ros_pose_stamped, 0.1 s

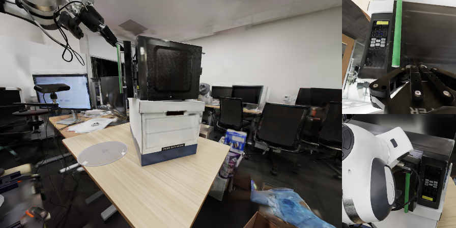R 474 -62 544, 60 -43 -68, 56 83 -3, 0. Camera 127 -601 388, 80 55 -24, 58 -82 5
pose: {position: {x: 0.4738, y: -0.0620, z: 0.5436}, orientation: {x: 0.263, y: 0.878, z: -0.132, w: 0.379}}
gripper: {position: 0.0000}

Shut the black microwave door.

pose: {position: {x: 0.4999, y: -0.0813, z: 0.5375}, orientation: {x: 0.257, y: 0.877, z: -0.114, w: 0.390}}
gripper: {position: 0.0003}
